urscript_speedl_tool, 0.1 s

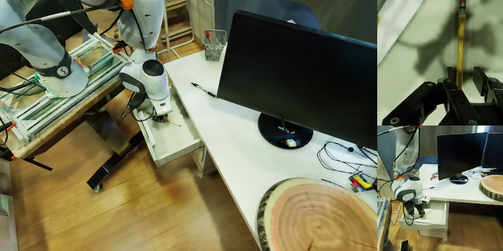R -128 856 474, 0 100 0, 41 0 91, 32. Camera 733, -1 89 45, 100 1 0

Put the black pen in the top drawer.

speedl(in_tool([0.001, 0.000, -0.031, 0.00, 0.00, 0.00]), a=5)
rq_move(162)
